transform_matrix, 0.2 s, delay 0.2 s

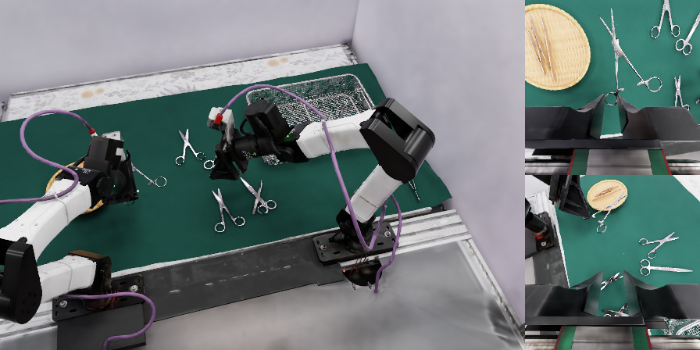R 222 -6 121, 29 85 -43, 93 -36 -9, 42. L 218 213 84, 63 -11 -77, -5 -99 10, 26. Camera -510 49 1008, 60 -14 -78, -23 -97 0
right matrix: 0.229 0.928 0.293 0.222 0.373 -0.362 0.854 -0.006 0.899 -0.086 -0.429 0.121; gripper: 0.042
left matrix: 0.777 -0.051 0.628 0.218 0.026 -0.993 -0.113 0.213 0.630 0.104 -0.770 0.084; gripper: 0.026

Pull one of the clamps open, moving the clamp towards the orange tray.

right matrix: 0.312 0.856 0.413 0.242 0.301 -0.501 0.812 -0.035 0.901 -0.129 -0.414 0.142; gripper: 0.043
left matrix: 0.812 -0.164 0.560 0.216 -0.096 -0.984 -0.149 0.268 0.576 0.067 -0.815 0.074; gripper: 0.000
